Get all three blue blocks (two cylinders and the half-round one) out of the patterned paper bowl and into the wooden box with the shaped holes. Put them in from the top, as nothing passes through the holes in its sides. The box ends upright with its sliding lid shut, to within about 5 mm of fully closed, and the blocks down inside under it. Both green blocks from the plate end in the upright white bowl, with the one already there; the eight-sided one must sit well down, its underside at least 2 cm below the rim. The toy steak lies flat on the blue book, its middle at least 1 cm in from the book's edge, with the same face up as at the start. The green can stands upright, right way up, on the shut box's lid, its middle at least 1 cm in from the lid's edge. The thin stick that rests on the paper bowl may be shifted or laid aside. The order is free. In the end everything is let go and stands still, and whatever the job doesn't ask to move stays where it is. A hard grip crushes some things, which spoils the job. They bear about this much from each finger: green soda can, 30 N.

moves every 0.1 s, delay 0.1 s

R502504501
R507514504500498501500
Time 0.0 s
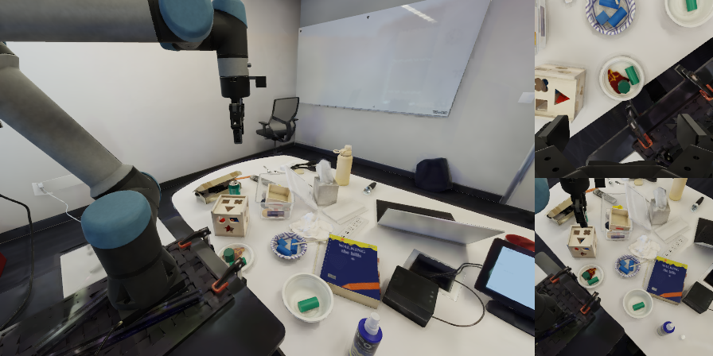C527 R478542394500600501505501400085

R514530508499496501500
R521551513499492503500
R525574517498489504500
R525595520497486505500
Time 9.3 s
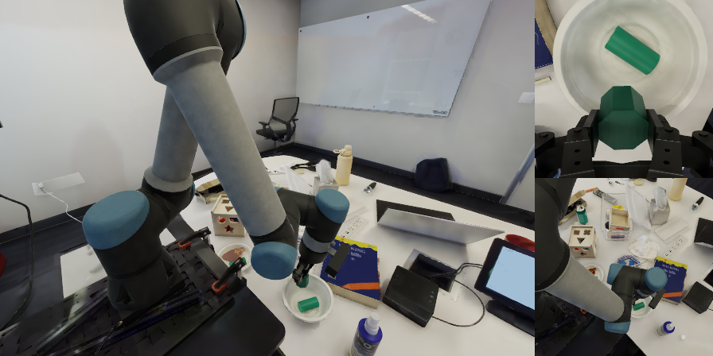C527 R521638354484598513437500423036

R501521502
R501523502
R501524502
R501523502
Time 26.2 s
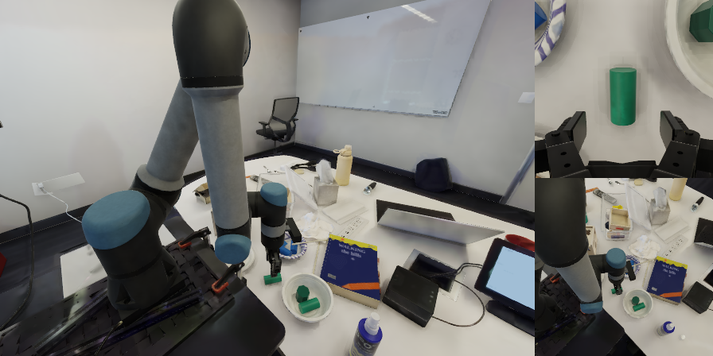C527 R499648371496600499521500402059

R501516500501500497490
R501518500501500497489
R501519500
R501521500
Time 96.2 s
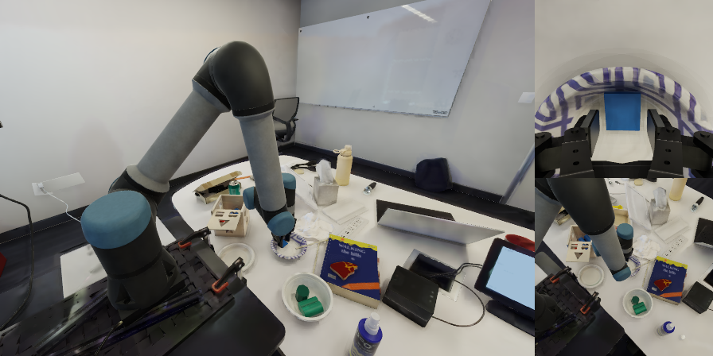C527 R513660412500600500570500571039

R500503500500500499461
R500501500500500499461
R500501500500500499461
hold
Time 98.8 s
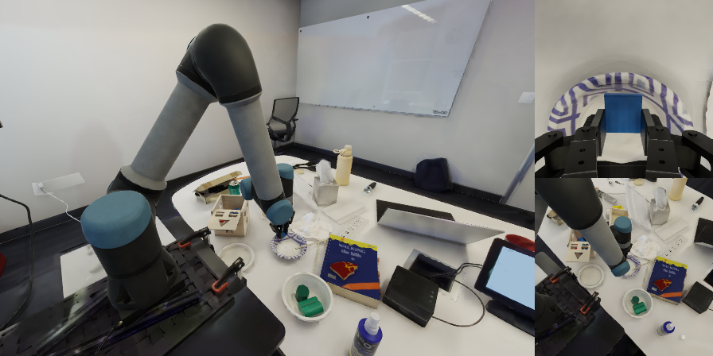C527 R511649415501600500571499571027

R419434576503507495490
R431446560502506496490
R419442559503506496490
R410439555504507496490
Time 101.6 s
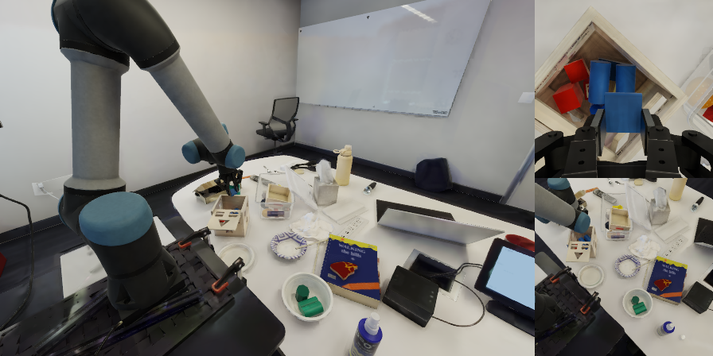C527 R458619450510599507580488559027

R501527499
R501527499
R501527499
R501527499
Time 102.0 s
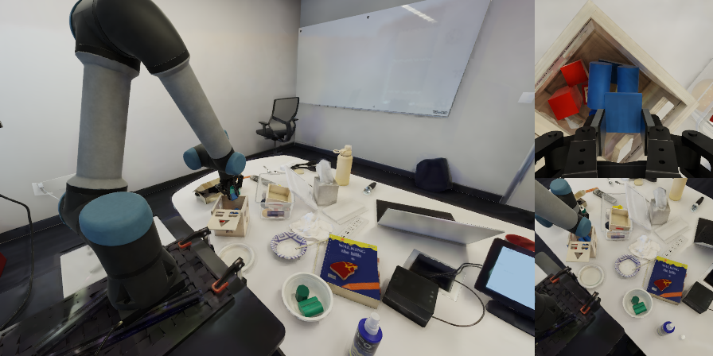C527 R458626450510599507580488559027

R500527499
R500527500
R500527500
R500527500
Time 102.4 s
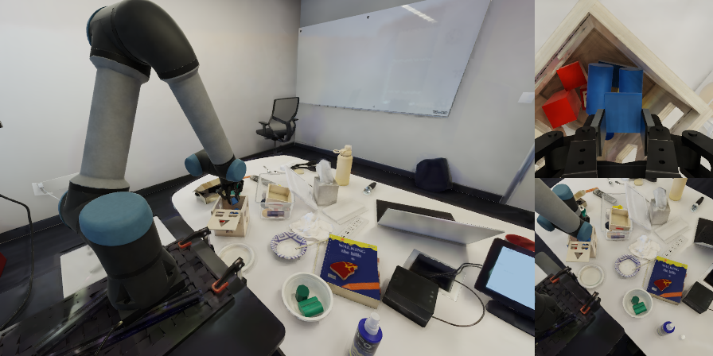C527 R458632450510599507580488559027

R500527500
R500527499
R500527500
R500522500
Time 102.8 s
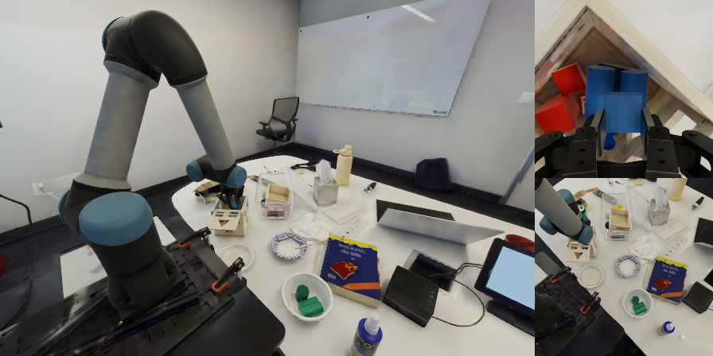C527 R458638450510599507580488559027

R501518500
R501513500
R501509500
R501506500500500500514
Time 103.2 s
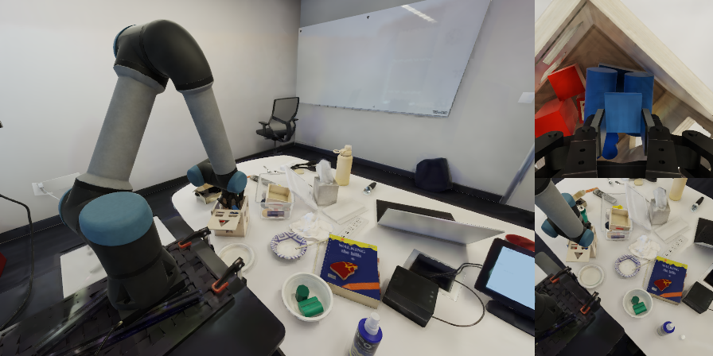C527 R458642449510599507580488559027

R501504501500500500508
R501503501500500500508
R501502501500500500508
R501496501500500500508
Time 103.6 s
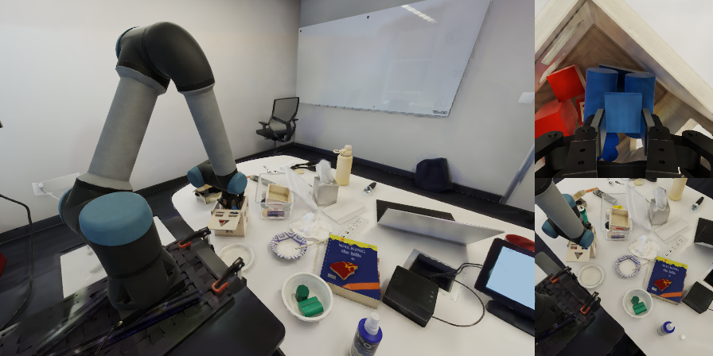C527 R458643449510599507580488559032

R501489500
R501483500
R501483500
R500480500
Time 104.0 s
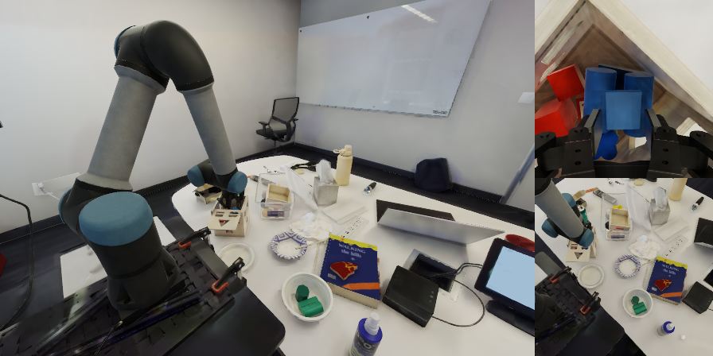C527 R458642450510599507580488559035

R500478500
R500476500
R500479499
R500478499
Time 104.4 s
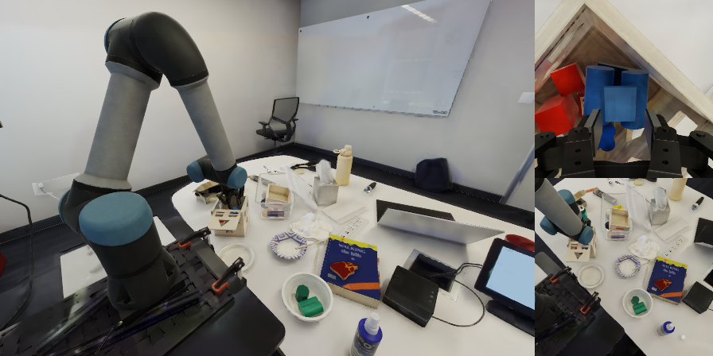C527 R458637450510599507580488559035

R500477499
R500476499
R499479499
R500478499500500500465
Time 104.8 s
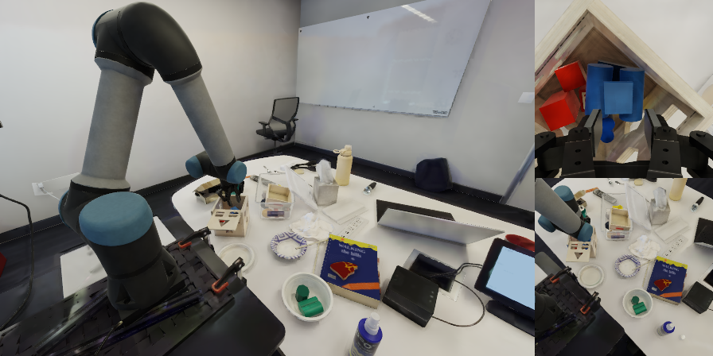C527 R458632450510599507580488559035

R500477500500500500465
R500482500501500500465
R500486500
R500491500501500500473
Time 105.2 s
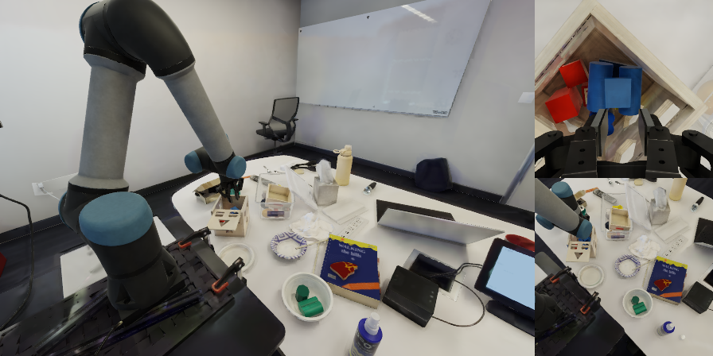C527 R458628449510599507580488559019

R500494500500500500488
R500496500
R499497500
R500497500
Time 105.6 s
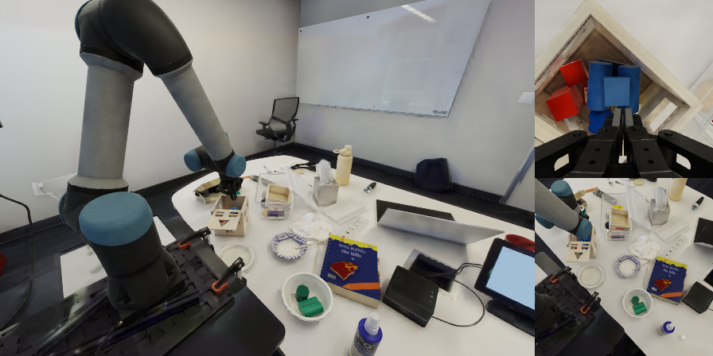C527 R458627449510599507579488559001

R500498500
hold
hold
hold
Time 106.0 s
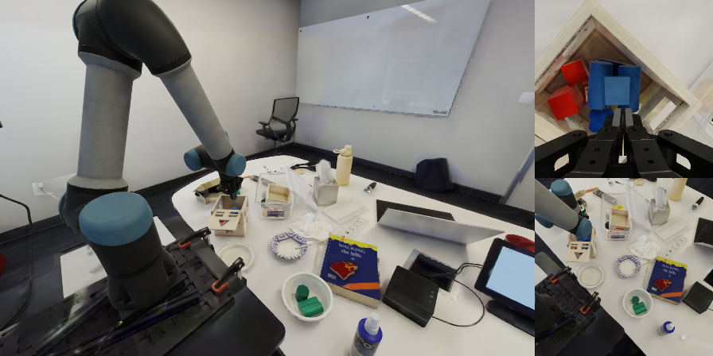C527 R458626449510599507580488559001

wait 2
R503499488500505501499
R510496457499517503499
R514493416499533505499
R510492378498548508499
R506494394498542507499
R493497384498548508499
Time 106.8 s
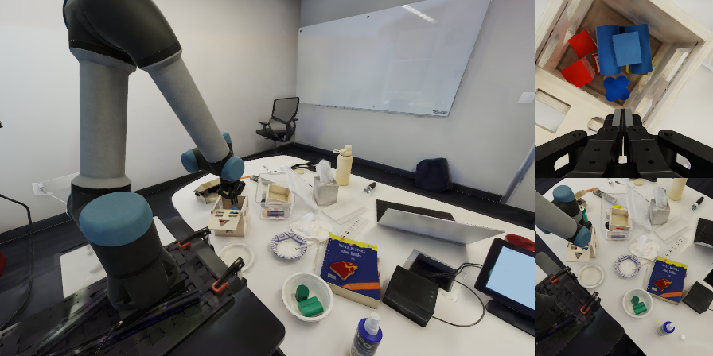C527 R461624433508600504591491540001

R480501391498547508499
R476503407498542507499
R479504433499531506499
R484503459499520504499
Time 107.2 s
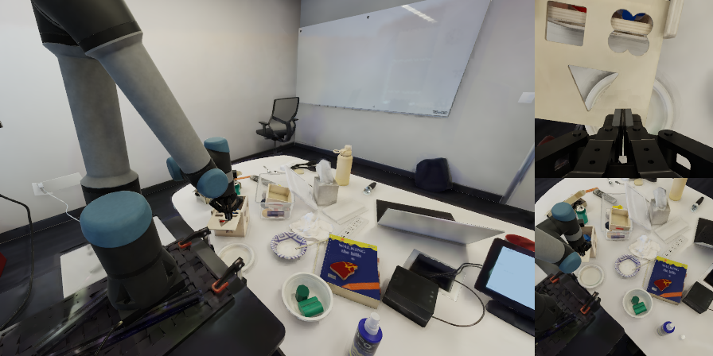C527 R458624407503600501600497504001

R490502478500511502499
R494502490500505501499
R496501495
R498501498
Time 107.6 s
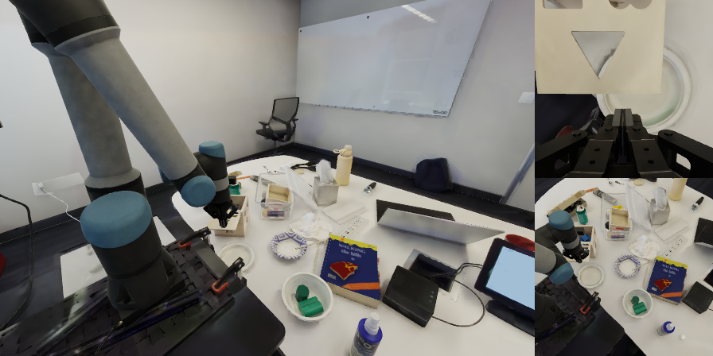C527 R455624400501600500600499491001

hold
hold
hold
hold
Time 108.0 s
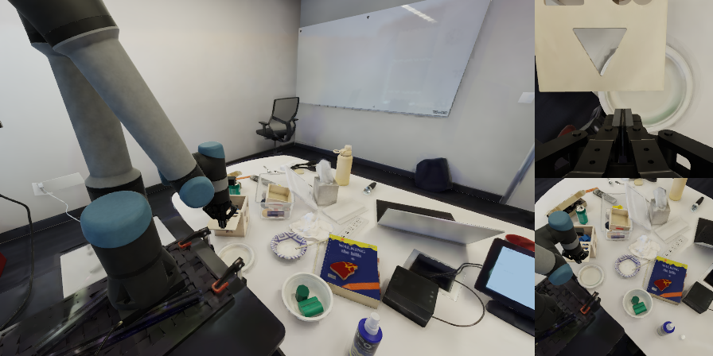C527 R455624399500600500600500491001

hold
R500506500
R500512500
R499514499
R499518499
R499520499
R499519499
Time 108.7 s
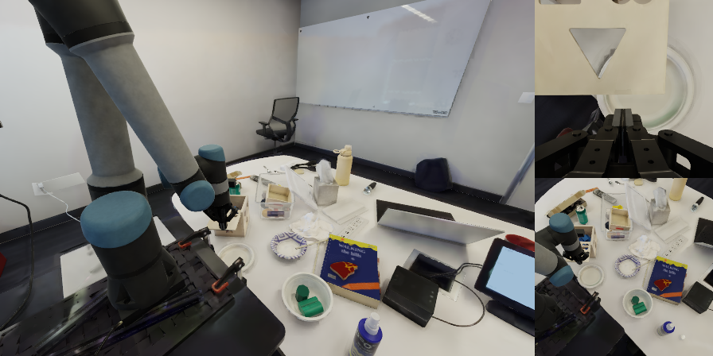C527 R455627400501600500600499491001

R499516499
R499513499
R499510499
R499507499
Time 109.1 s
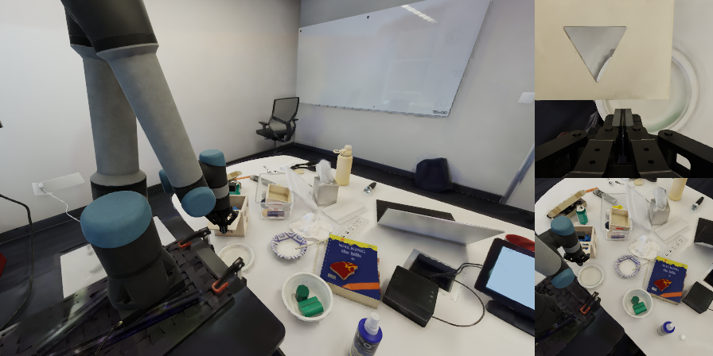C527 R455631400501600500600499491001

R499505505
R500503511
R500502517
R501502517
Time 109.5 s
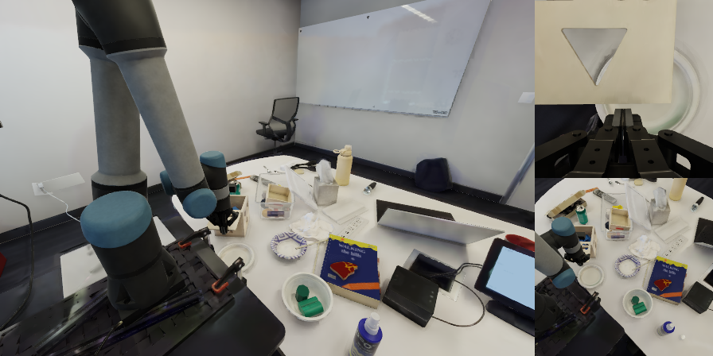C527 R455632401501600500600499491001

R501501519
R501501521
R501501522
R500501520
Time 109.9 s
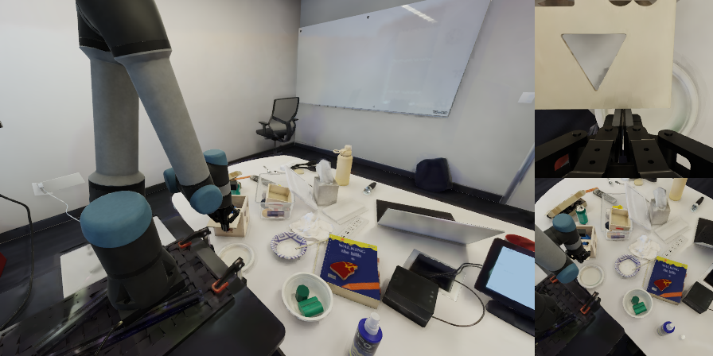C527 R456632405501600500600499491001

R500501521
R500501522
R501501523
R501501520
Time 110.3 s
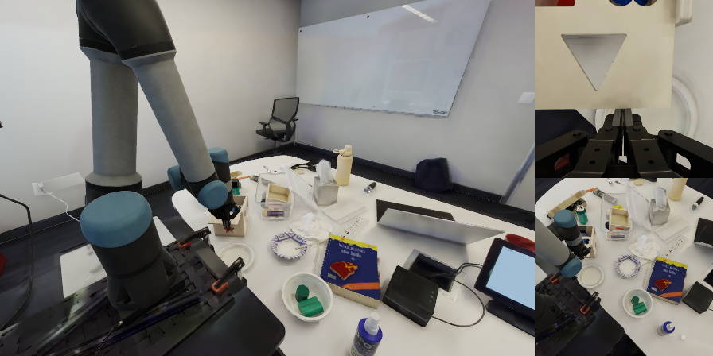C527 R456632410501600501600499491001

R501501521
R501501521
R501501523
R500501520
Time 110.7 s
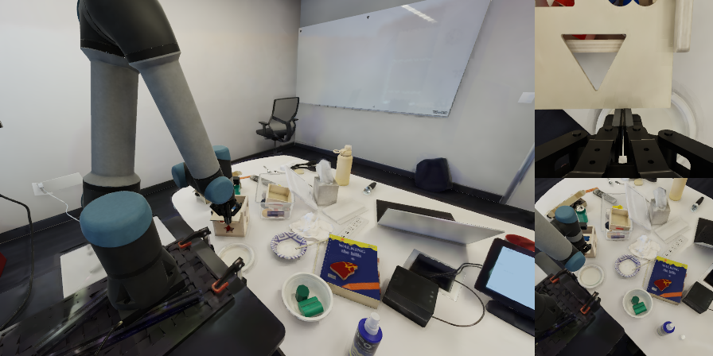C527 R457632415501600501600499491001

R500501521
R500501521
R500501521
R500502520
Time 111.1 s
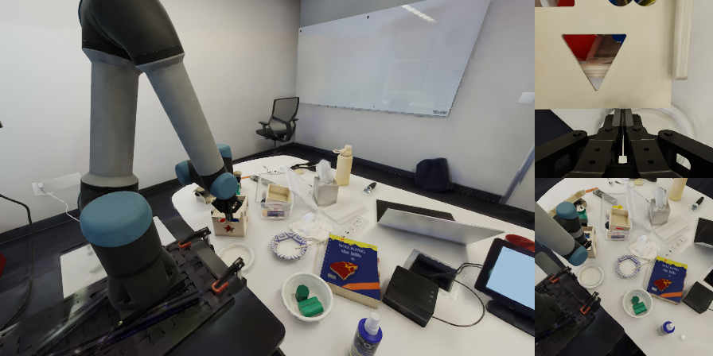C527 R457632420501600501600499491001

R500502515
R500502513
R500501511
R500501508
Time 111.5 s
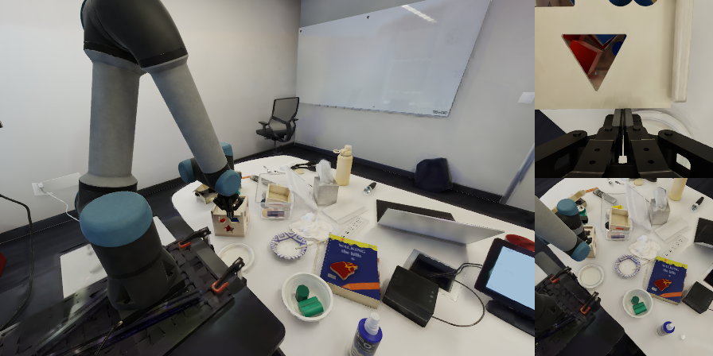C527 R457632424501600501600499491001

R499501506
R499495503
R499490500
R499490499
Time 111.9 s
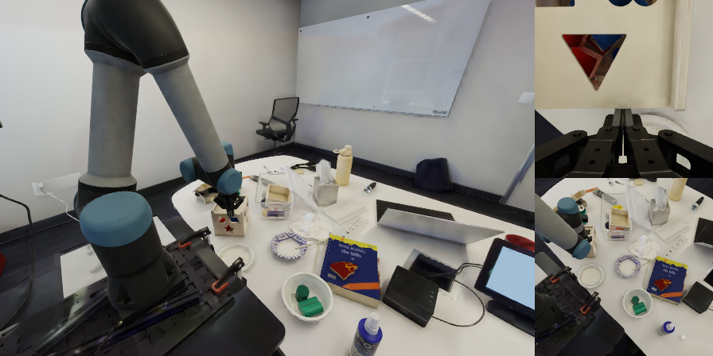C527 R458632426500600500600500491001

R499485499
R500482499
R500485500
R500485500500500500540
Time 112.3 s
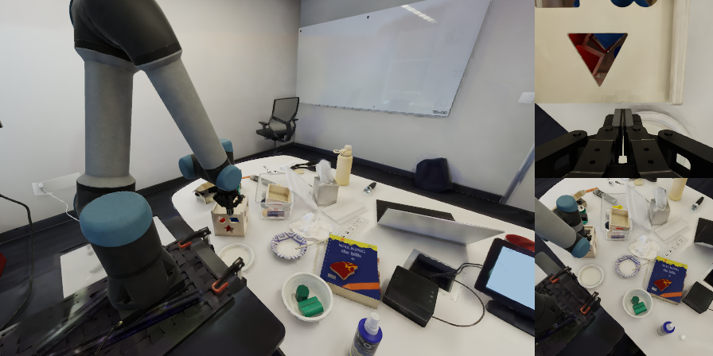C527 R457629426500600500600500491001

R500486500500500500540
R500489500500500500540
R500492500500500500540
R501495501500500500540
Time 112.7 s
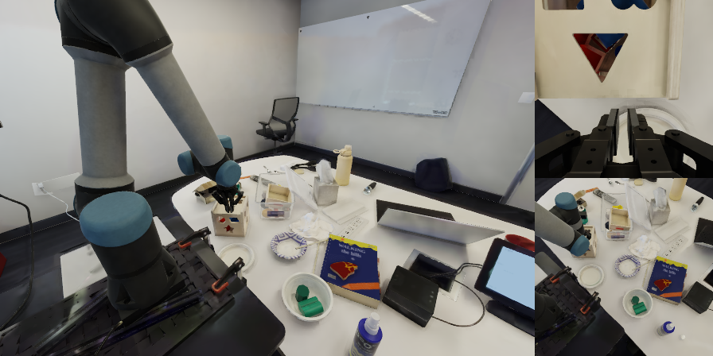C527 R457626426500600500600500491016

R501497501500500500540
R501498501500500500540
R501499501500500500540
R500499500500500500540
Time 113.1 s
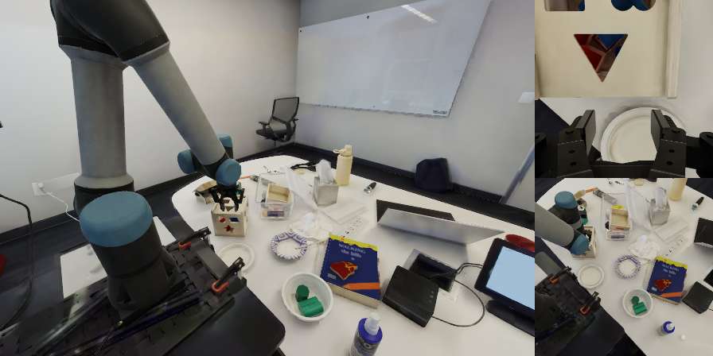C527 R457625426500600500600500491050

R500500500500500500529
R500500500500500500514
R500500500500500500505
hold
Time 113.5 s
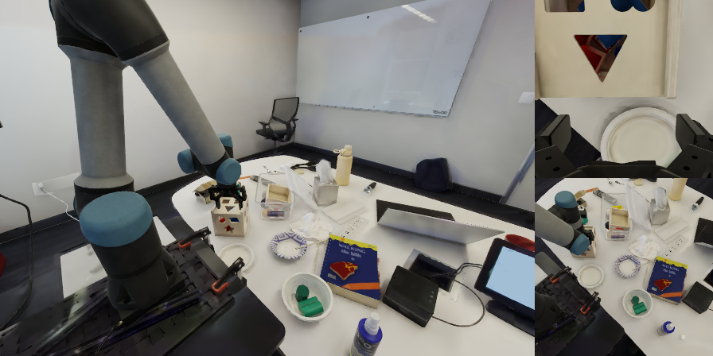C527 R457625426500600500600500491083

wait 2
R501500505
R505500519500498500500
R509500540500495500500
R511502565500491500500
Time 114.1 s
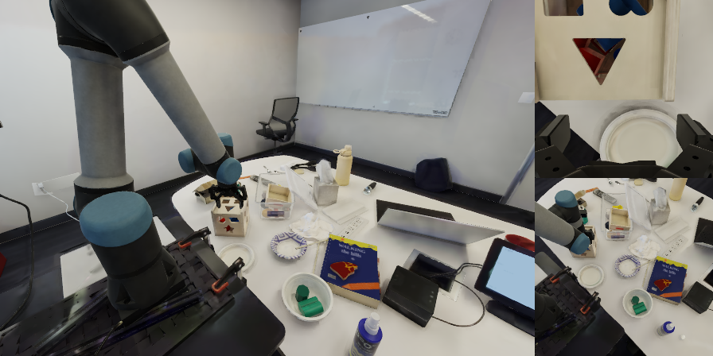C527 R458624427500600500600500491084

R510503590499488500500
R505505611499485500500
R497508627499483500500
R494508601499486500500
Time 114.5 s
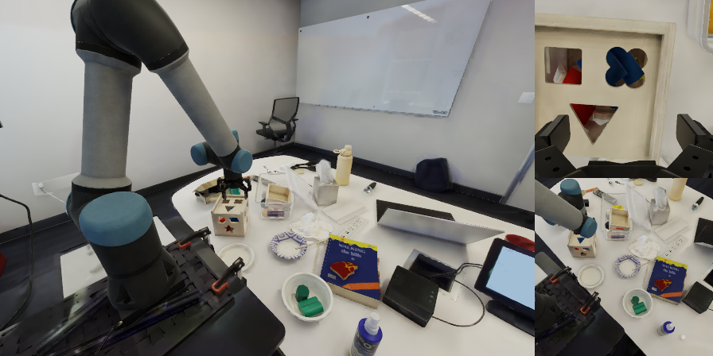C527 R461624447500600501600500500084

R485510606499486500500
R476512606499486501500
R467514610499485501500
R461515606499485500500
